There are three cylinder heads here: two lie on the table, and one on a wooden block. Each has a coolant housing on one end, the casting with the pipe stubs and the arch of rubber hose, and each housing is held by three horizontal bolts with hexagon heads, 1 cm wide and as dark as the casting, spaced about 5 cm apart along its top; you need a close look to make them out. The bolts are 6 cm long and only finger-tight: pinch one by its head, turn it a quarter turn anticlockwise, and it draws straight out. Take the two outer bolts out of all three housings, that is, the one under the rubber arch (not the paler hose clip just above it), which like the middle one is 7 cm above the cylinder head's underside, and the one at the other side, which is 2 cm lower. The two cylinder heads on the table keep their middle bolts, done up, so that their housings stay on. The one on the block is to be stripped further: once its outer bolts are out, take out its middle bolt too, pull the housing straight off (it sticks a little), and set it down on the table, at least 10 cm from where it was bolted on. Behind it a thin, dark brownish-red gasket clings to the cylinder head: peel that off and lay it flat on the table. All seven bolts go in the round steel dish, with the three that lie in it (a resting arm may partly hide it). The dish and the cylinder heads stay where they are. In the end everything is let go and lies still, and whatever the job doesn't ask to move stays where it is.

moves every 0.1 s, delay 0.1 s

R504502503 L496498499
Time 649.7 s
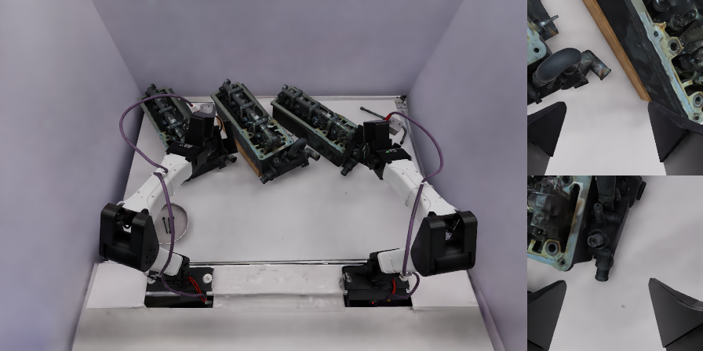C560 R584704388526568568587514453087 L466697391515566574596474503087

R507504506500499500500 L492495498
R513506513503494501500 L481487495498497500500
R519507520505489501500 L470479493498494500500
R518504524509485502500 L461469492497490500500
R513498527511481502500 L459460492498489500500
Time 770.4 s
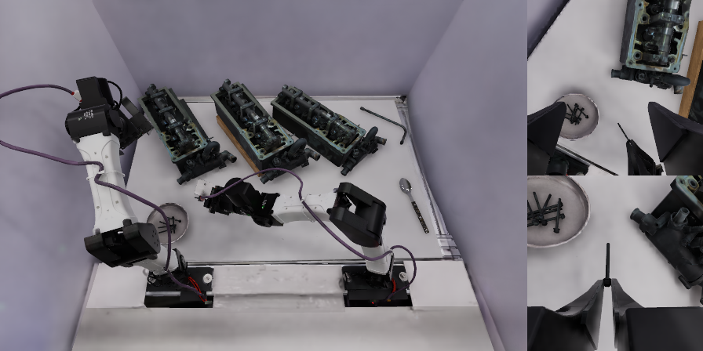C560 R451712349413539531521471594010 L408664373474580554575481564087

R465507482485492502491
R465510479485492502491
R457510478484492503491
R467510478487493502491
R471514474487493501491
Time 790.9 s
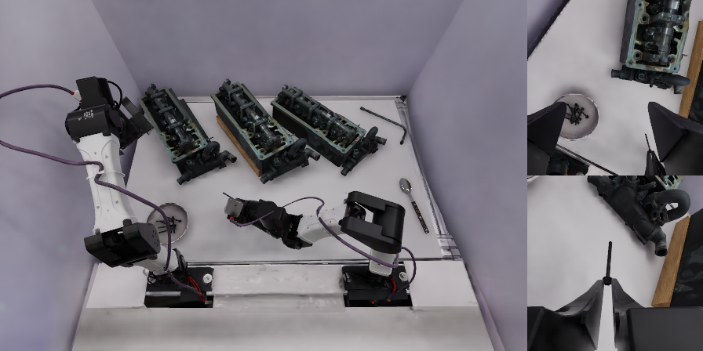C560 R473715350420525555536447577010 L408664373474580554575481564087

R463502486487490502491
R462502485486490502491
R454498485485489503491
R462498486487490503491
R463500486486490502491
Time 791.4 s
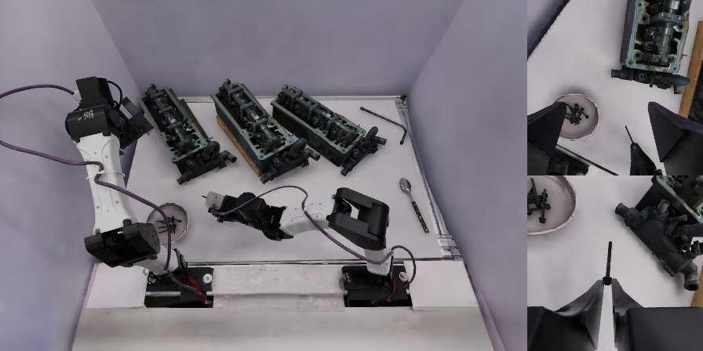C560 R457713348414528543529459586010 L408664373474580554575481564087

R462504486485489502491
R454503488483488502491
R466503488487490502491
R467507488485490501491
R467511490484489501491
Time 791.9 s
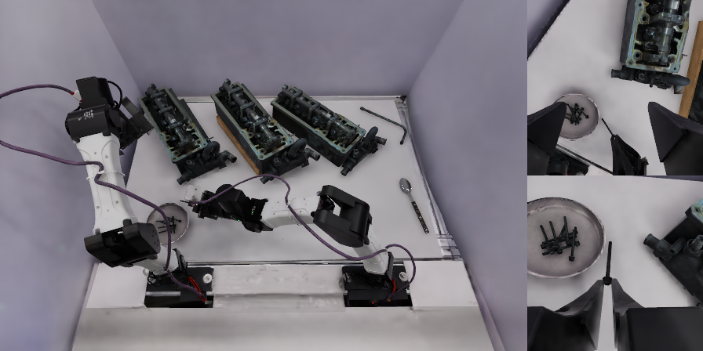C560 R442713345409531529521473594010 L408664373474580554575481564087

R464510493484490502491
R464513486483490500491
R467515477483490498491
R470512467484491498491
R477510462487493497491
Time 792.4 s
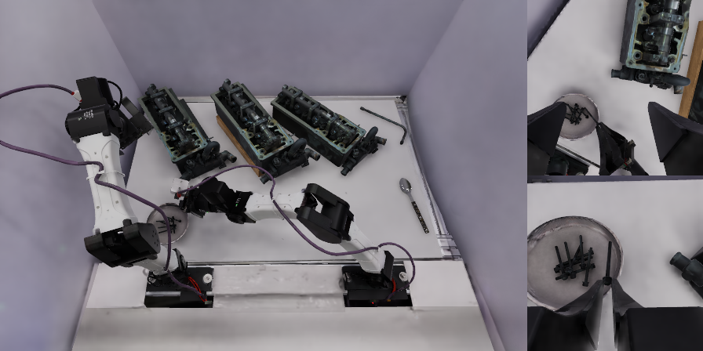C560 R429717346407534516513490599010 L408664373474580554575481564087

R484510458489495496491
R487507461492495497491
R489506467494497499491
R491508476495498499491
R493509481496499499491
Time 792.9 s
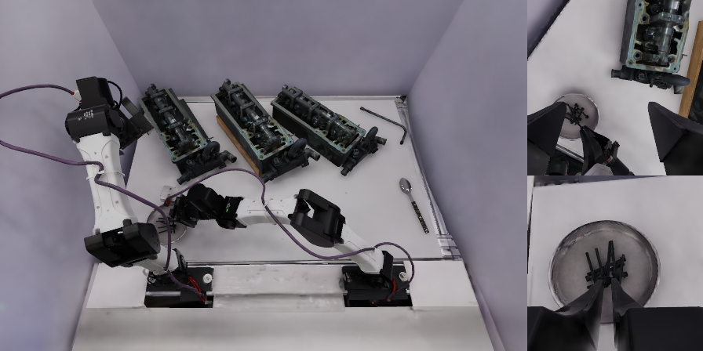C560 R424720336408538508509499600010 L408664373474580554575481564087

R492508483
R492506482
R492502483
R492502485
R492503487
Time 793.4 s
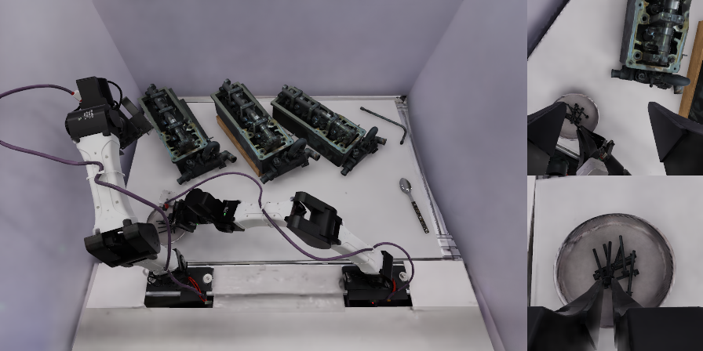C560 R424724333409541507509502600010 L408664373474580554575481564087

R492503489
R493501489
R493497489
R492494489500499503491
R492493489500499503491
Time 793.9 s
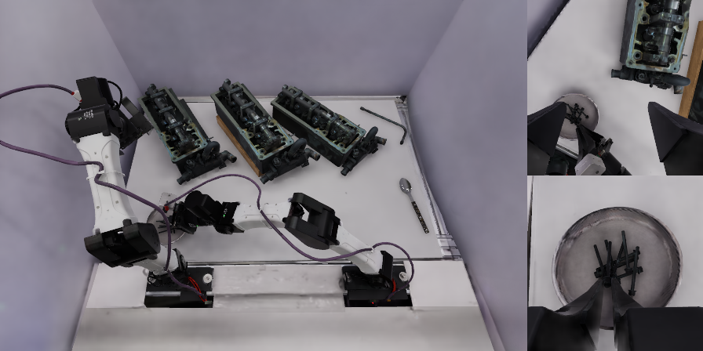C560 R424727333410542507509502600010 L408664373474580554575481564087

R492493489500499503491
R494494490500499503491
R496496494
R497497499
R499499503
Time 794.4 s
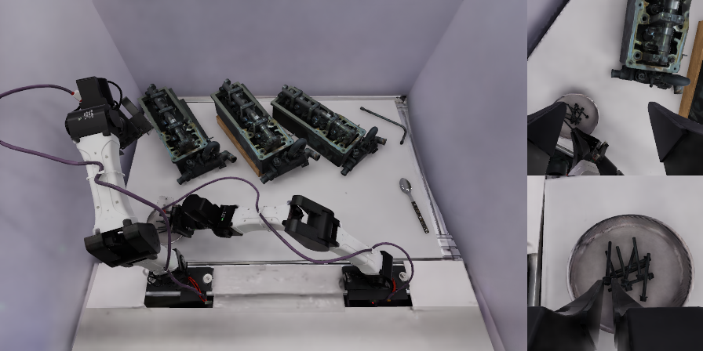C560 R422725330409540506508503600010 L408664373474580554575481564087

R500500503
R501501503
R501500503
R501500503
R501501502
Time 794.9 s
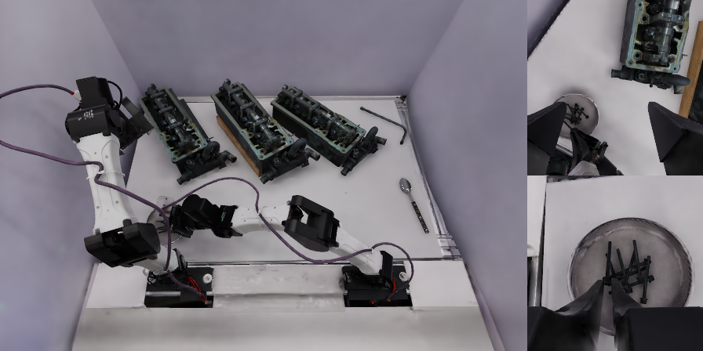C560 R421725330408539506508503600010 L408664373474580554575481564087

R501501502
R501501503
R501501502
R501501502
hold
R501500500500500500514
R501500500500500500513
R501495500500500500512
R501489500
R501476500
R502462500
